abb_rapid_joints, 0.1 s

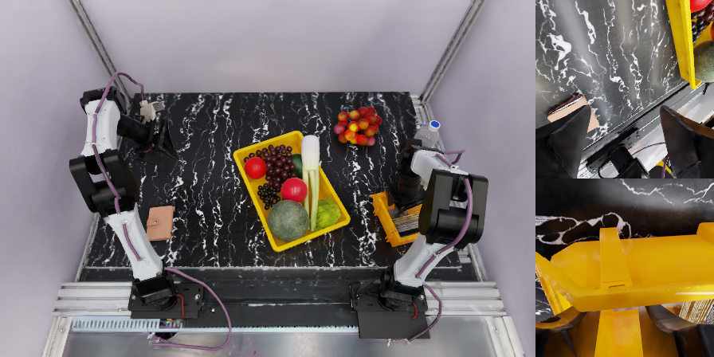R joints -11 101 60 -51 16 63, 265 -374 26, -7 -27 -96, -96 -25 14, 34. L joints 16 121 113 -87 36 23, 367 323 160, 10 -58 -81, -11 -81 57, 71. Camera -172 14 963, 50 1 -86, 0 -100 -1
T_ROB_R: MoveAbsJ [-11.0,101.0,60.3,-51.1,16.1,63.3], vmax, fine, tool0;
T_ROB_R: g_MoveTo 33.8;
T_ROB_L: MoveAbsJ [16.0,121.3,113.3,-87.1,36.2,22.6], vmax, fine, tool0;
T_ROB_L: g_MoveTo 71.2;

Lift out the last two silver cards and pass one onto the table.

T_ROB_R: MoveAbsJ [-10.9,101.0,59.1,-49.9,16.2,63.4], vmax, fine, tool0;
T_ROB_R: g_MoveTo 33.1;
T_ROB_L: g_MoveTo 71.9;
